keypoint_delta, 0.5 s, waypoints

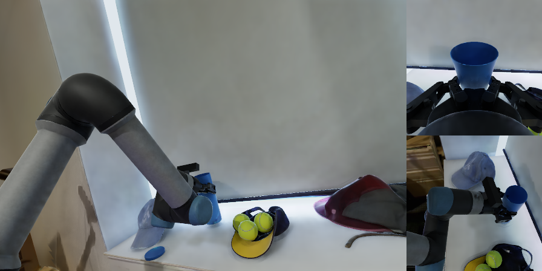R -49 227 910, 38 51 77, 89 0 -45, 68. Camera 364, 0 -2 100, 97 26 0

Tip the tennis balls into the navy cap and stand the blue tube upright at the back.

R496510506536495484464495520
